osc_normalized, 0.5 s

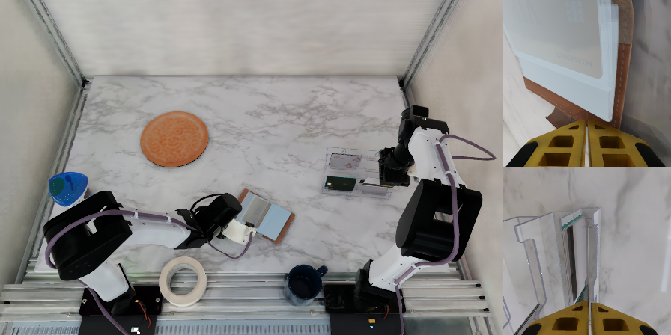R 291 -379 105, 7 2 -100, -99 12 -7, 0. L 240 41 13, 59 -29 -75, -62 43 -65, 0. Camera -164 -6 944, 51 -2 -86, -1 -100 1

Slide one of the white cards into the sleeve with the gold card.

[0.004, -0.002, 0.005, -0.001, -0.005, 0.000, 1.00, 0.000, 0.000, 0.000, 0.000, 0.000, -0.003, 1.00]
